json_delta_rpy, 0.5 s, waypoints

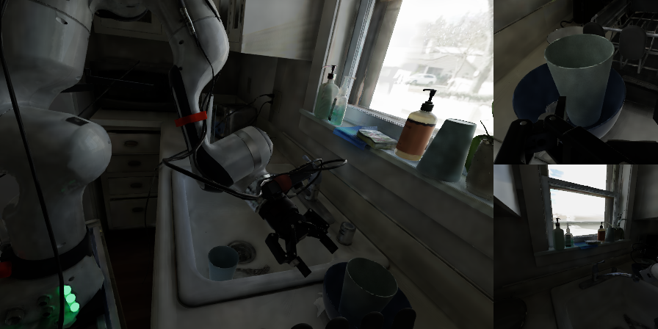R 434 -297 111, 13 -93 -34, -99 -10 -11, 87. Camera 58 -489 483, 56 72 -42, 82 -57 11

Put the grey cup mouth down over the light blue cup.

{"arm": {"position": {"x": 17.0, "y": 0.4, "z": 14.5}, "rotation": {"roll": -5.8, "pitch": 6.3, "yaw": 8.4}}}
